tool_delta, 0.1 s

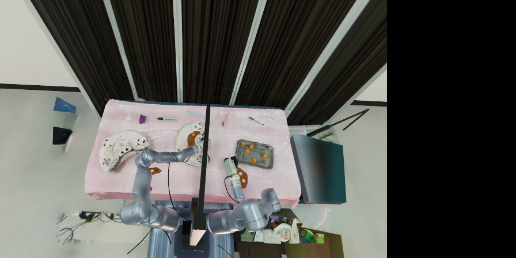R 301 1326 542, 42 74 53, -66 -16 74, 16, tips -18 97 114, -36 115 137, -40 79 98, -50 82 79, -68 78 74. L 70 1307 648, -35 80 48, 93 26 24, 83, tips -8 73 134, 4 146 142, 15 78 86, 28 81 72, 46 79 68. Camera 1382, 2 86 51, 100 -3 0

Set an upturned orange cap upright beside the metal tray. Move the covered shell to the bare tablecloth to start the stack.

R515503488498489488493t500500500i500501500 L521510515502499497483i500500500m500500500r500500500
